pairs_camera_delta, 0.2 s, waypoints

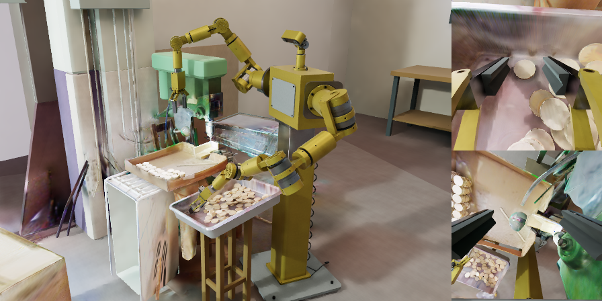R -258 -219 2240, 1 93 36, 41 -33 85, 91. L -141 274 1895, -43 51 74, 69 -34 64, 52. Camera 1468, 0 -94 -34

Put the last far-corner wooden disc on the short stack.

R: position x=+0 y=-1 z=+2 rotation rx=+0.0 ry=+0.0 rz=-0.1 | L: position x=+2 y=+1 z=-2 rotation rx=-0.7 ry=-0.5 rz=-0.4 grip=-34
